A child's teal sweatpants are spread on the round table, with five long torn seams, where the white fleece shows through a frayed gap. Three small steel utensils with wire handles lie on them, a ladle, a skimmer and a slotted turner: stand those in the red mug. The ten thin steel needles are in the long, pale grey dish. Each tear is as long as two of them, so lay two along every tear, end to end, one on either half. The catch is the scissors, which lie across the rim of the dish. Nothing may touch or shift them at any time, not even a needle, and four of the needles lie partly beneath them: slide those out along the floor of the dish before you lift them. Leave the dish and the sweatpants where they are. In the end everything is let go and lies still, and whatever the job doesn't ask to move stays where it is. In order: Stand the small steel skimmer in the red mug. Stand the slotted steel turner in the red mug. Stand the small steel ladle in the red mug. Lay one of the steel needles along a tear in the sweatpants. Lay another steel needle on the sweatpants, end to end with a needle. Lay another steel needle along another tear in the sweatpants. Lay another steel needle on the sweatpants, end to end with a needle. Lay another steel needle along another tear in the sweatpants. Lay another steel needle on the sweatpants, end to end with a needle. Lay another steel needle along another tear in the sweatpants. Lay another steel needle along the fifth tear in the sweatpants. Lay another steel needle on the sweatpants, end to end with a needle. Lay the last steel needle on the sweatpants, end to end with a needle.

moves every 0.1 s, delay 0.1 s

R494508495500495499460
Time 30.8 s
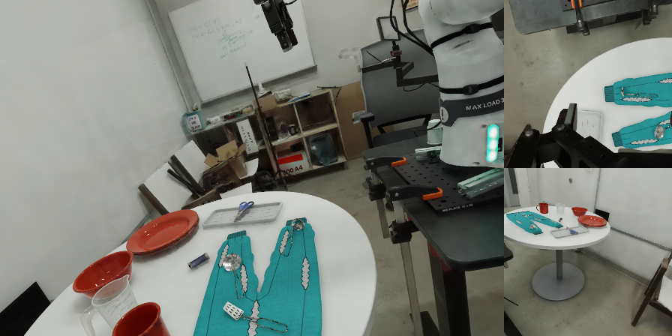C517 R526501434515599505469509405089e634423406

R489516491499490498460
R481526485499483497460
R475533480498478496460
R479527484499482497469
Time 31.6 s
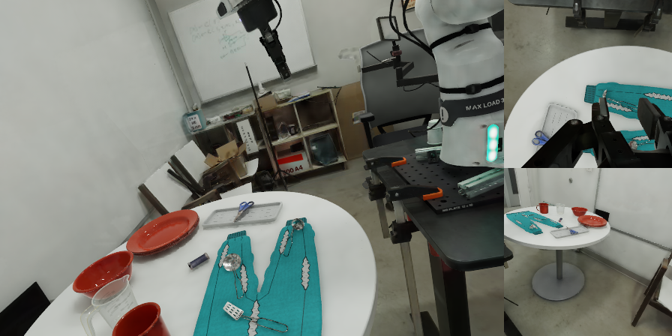C517 R518515426518598506497507400036e622419409

R475526485500479496500
R478520488501482497500
R475522487501481496500
R472525486501479496500
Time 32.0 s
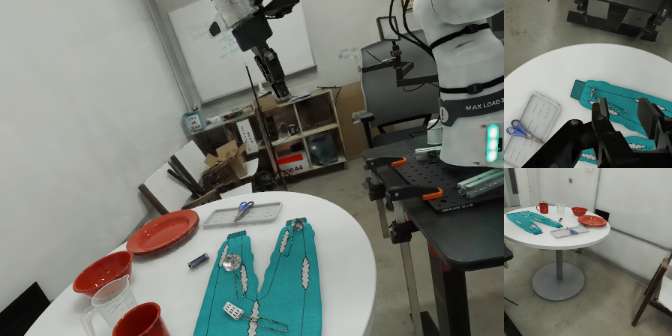C517 R513523422520598508514506401036e614418411

R475519489501482497500
R473523487502480497500
R471526486502478496500
R475520488502482497500
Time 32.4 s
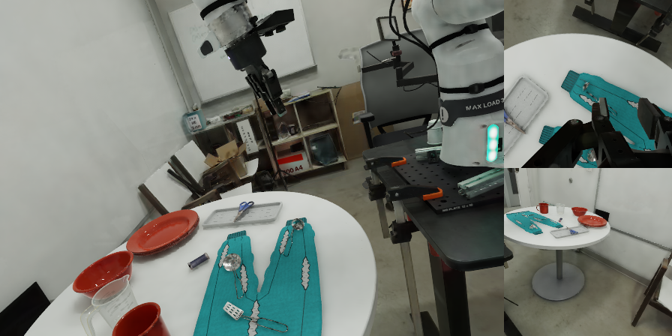C517 R508530417521597512532505405036e604418411

R473523486502481496500
R470526485502479496500
R473521488502482497500
R472524486502481497500
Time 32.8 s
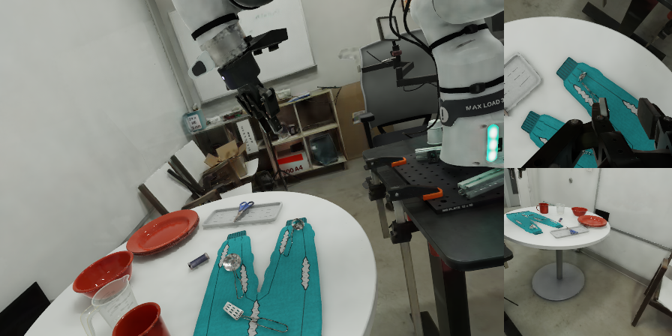C517 R502538413522596518549505413036e594419411

R470527485502479497500
R474521488502482497500
R472524485502481497500
R469527484502479497500
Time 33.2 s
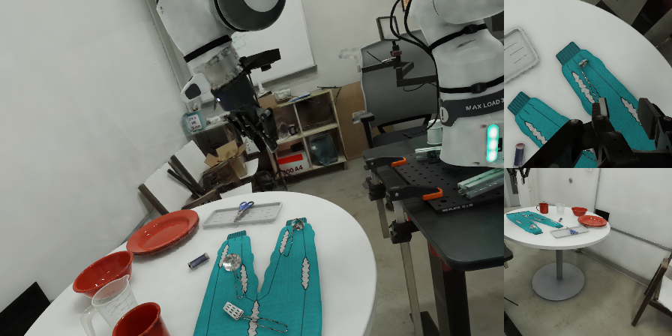C517 R497546408522595523563504423036e584421410

R473521487502482498500
R472525485503481497500
R469527483503479497500
R473522486502482498500
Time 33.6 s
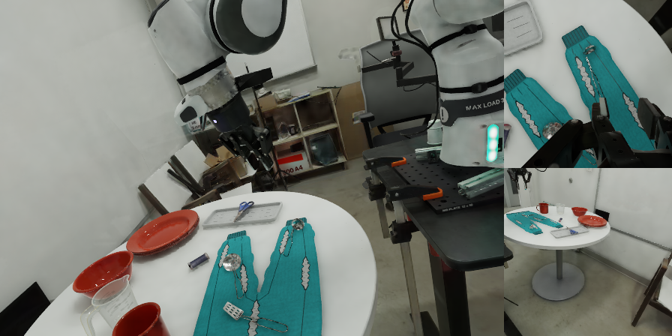C517 R491554404520594528576503435036e575424408

R471525484503481497500
R469528483503479497500
R472522486503482498500
R471526483503481498500
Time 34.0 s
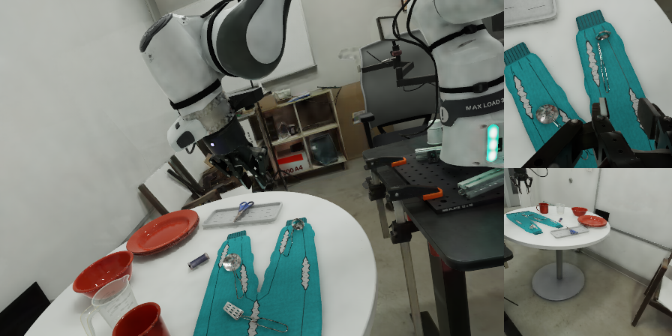C517 R485561400517593534587502451036e566429407

R469528482503479498500
R472523485503482499500
R471526483503481499500
R468528482504479498500
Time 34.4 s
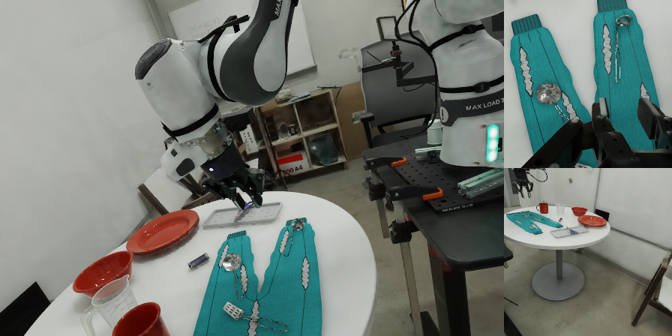C517 R479569395512591539594502467036e558434404

R472523485503483499500
R470526483503481499500
R468529481504479499500
R472523485503482499500
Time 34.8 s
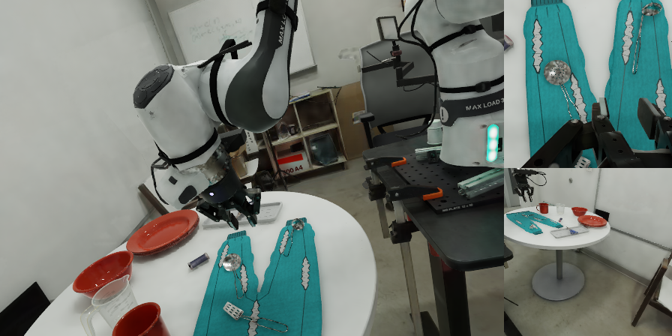C517 R473577391506590543599501484036e552440401

R471526482504481499500
R468528482504480500500
R471523485504483500500
R474525487503485500500
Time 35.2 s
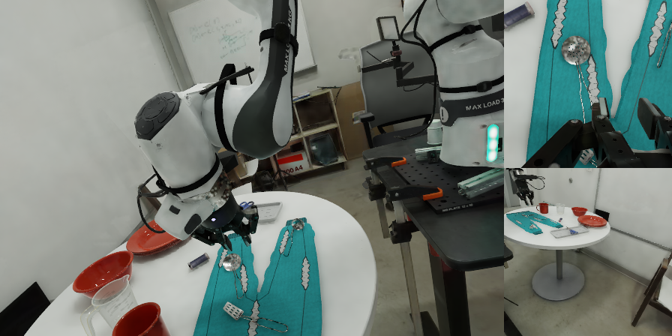C517 R468585386499588547600500502036e546447398

R476524490503487501500
R477522493503488501500
R480520495503490501500
R482515495502492501500
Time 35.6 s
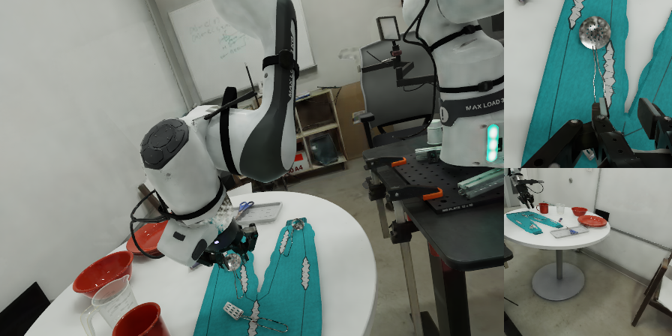C517 R464592383495587548599499513036e542453396

R484512496502494501500
R486510498501495502500
R487509499501496502500
R488509499501497502500
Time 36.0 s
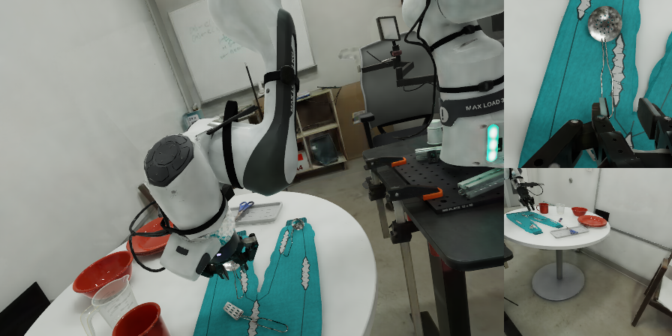C517 R462596382493587548598498517036e540456395

R489509499
R489509499
R490506499
R490503499
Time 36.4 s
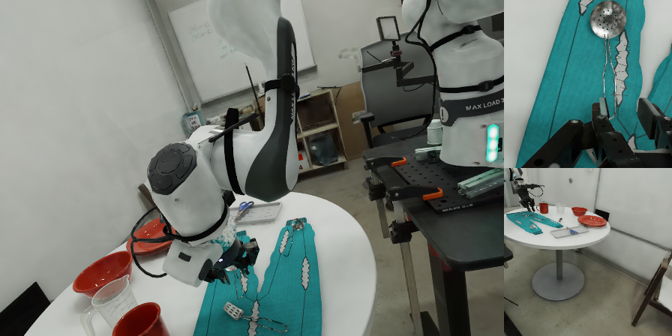C517 R462599382493587548598498518036e539458394

R490500499
R490499499
R490499499
R492500499
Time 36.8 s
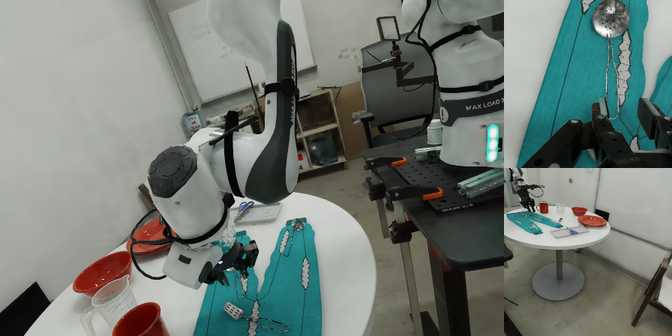C517 R461600382492587548598499519036e538459394

R495501499
R498501500
hold
hold
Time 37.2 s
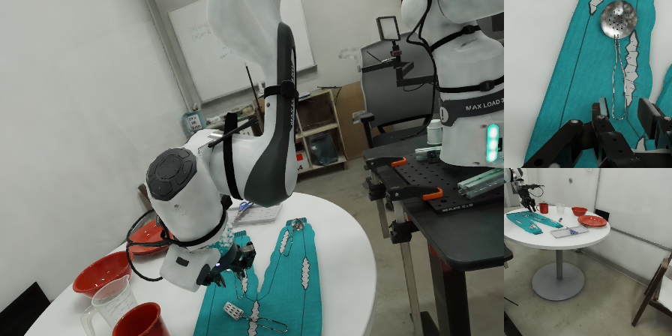C517 R459600381490587549598500520036e538459393

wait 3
R501508503
R501514505
R501516506
R501517507
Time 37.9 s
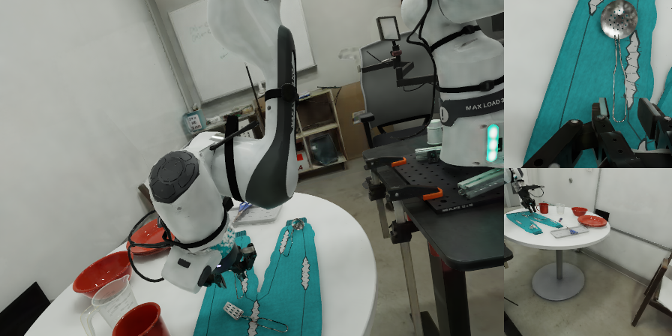C517 R459601382490587549598500520036e538460393

R500516506
R500513505
R499509503
R499508502
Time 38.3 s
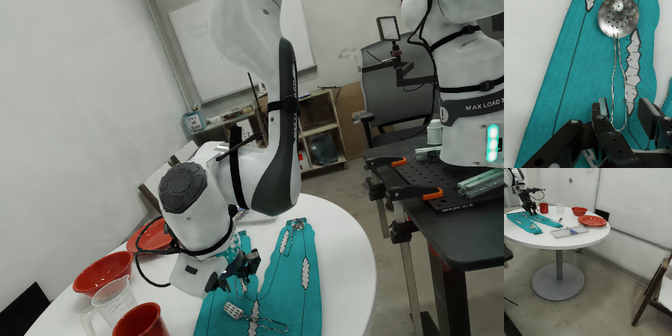C517 R460606384490586549598500520036e536463393

R499507501
R499507500
R499507500
R499507500
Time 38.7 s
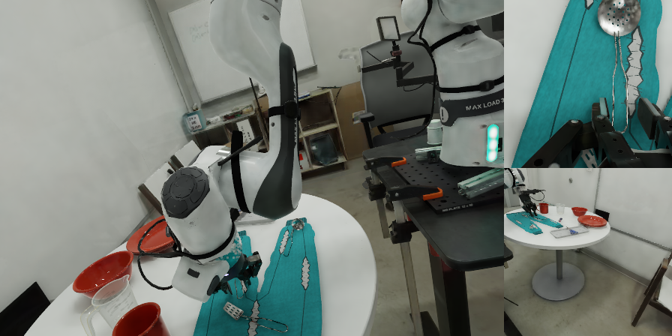C517 R460608384490587549598500520036e536464393

R499506500
R499505500
R499505500
R499503500
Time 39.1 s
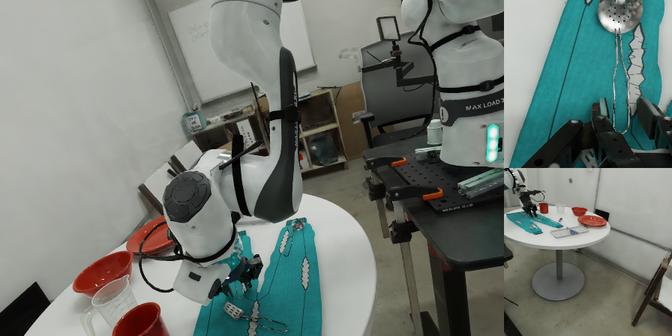C517 R460609384490587549598500520036e535465393

R499503500
R499503500
R499503500
R500503500
R500503500
R500503500
R500503500
R500502500
hold
R500502500500500500464
R500502500500500500464
R500502500500500500467
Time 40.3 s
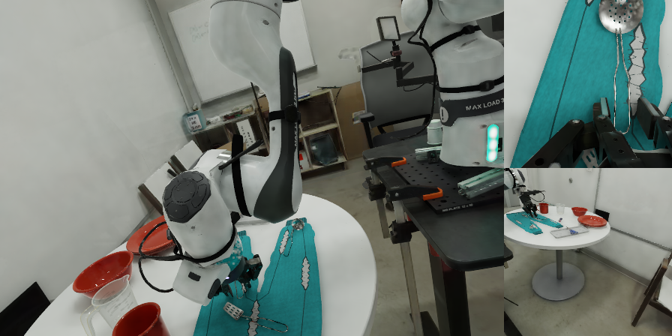C517 R460609384490587549598500520029e535465393

R501502500500500499477
R501502500500500499487
R501502500500500499488
R501502500500500499488
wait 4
R501490500
R501478500
R498461498498500499490
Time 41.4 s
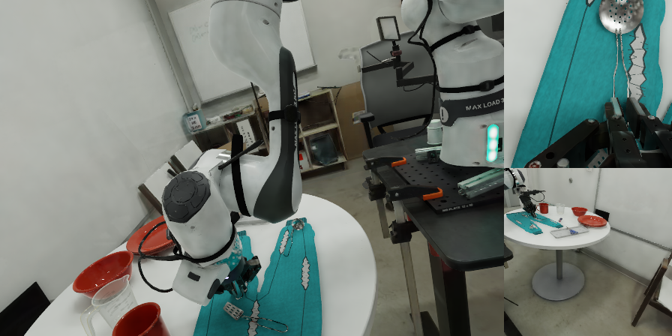C517 R459609384490586549598500520013e535465393

R496444496497501499490
R493438491490503496490
R493440488483505493490
R492446486477506492490
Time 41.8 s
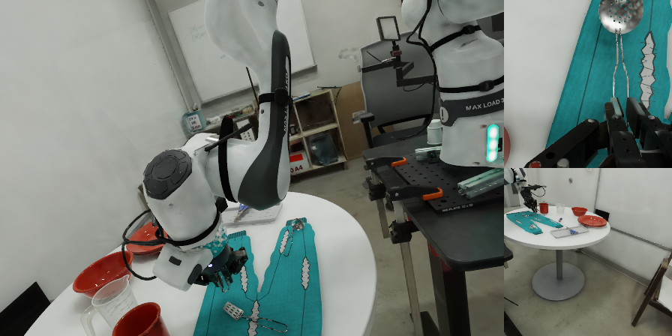C517 R454599382489589545598504518013e537460395

R489453486475506492490
R485458483473505492490
R483461478472504493490
R482462475471504495490
